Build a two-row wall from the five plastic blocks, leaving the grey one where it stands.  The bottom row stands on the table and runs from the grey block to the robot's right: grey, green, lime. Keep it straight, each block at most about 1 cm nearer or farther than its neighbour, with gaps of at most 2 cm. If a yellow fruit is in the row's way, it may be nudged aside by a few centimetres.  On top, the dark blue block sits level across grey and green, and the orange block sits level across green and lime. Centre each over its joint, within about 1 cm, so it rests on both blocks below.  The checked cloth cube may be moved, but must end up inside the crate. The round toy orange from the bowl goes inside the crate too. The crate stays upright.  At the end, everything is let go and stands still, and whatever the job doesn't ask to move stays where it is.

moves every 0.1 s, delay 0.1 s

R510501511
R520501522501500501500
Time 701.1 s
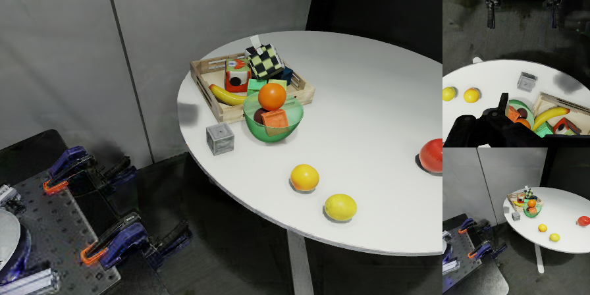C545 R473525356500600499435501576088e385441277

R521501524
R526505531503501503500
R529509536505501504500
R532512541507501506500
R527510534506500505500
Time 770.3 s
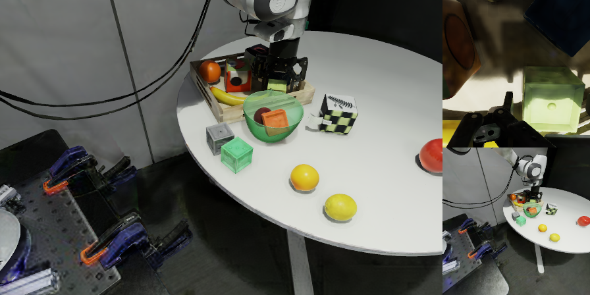C545 R542620427500600499598500482080e453509361

hold
hold
hold
hold
hold
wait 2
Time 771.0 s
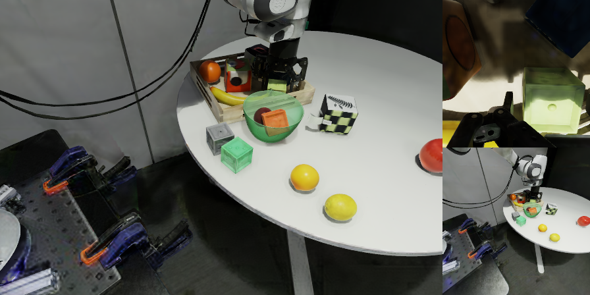C545 R542620427500600500598500482080e453509361

hold
hold
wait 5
R499498499500500501460
R499498499500500501460
R499498500500500501460
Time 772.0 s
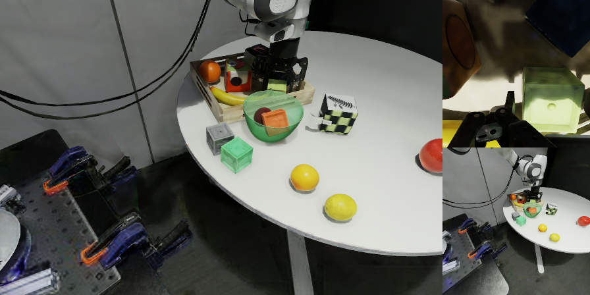C545 R542620427500600500598500483072e453508361

R499499500500500501460
R499499501500500501460
R499500502500500501460
R497491500500500501460
R495481498500500501460
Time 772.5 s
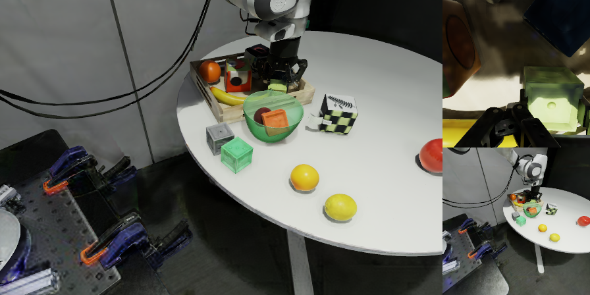C545 R542619427500600500598500482051e453507361

R494468498500500501460
R493457497
R491447494
R490441490
R490448480496499500490
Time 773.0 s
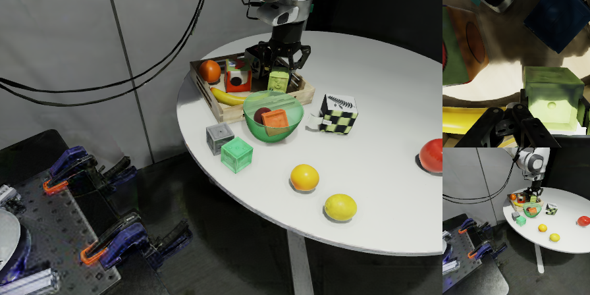C545 R542607428500600503598501482051e451499360

R490458471496497500490
R488475459496492499490
R486488449496486499490
R489496455496487498490
R489499454497487498490
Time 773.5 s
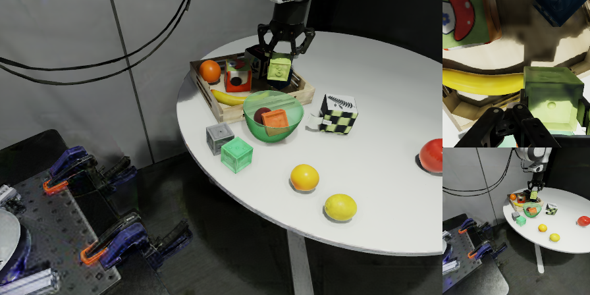C545 R539595419497600503600503491050e447484357

R489500453497486497490
R489500450498484497490
R492497462498488497490
R491495462498489497490
R491494460499487497490
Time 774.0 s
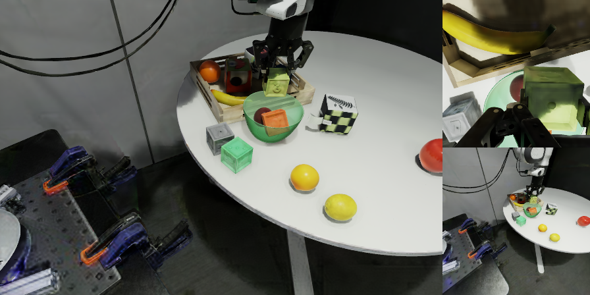C545 R534597403497600501600503507050e444475353

R490495455499485497490
R492495463499489497490
R492494461499489497490
R494493459499487497490
R493493454500485497490
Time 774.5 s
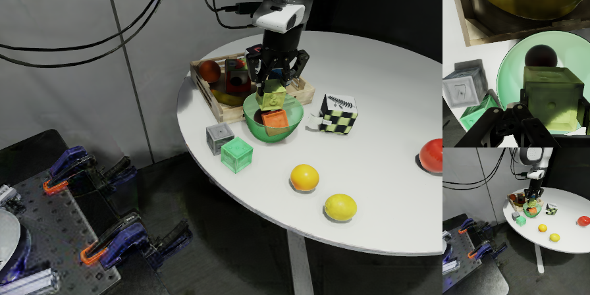C545 R530597390497600501597503523050e442467348

R497493462500489497490
R496493460500489497490
R495493458500487497490
R494494454499485497490
R497494463500489497490
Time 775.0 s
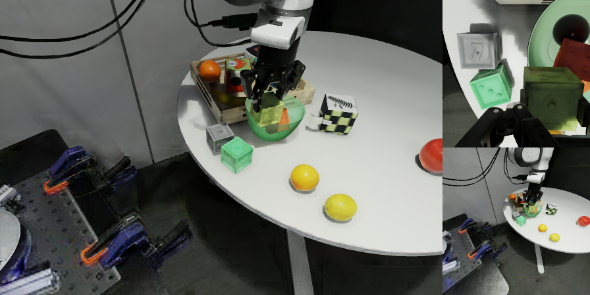C545 R525598375497600501592503538050e440460341

R497493463500488497490
R497492461500487497490
R496492456500485497490
R499491466500489497490
R500491464500489497490
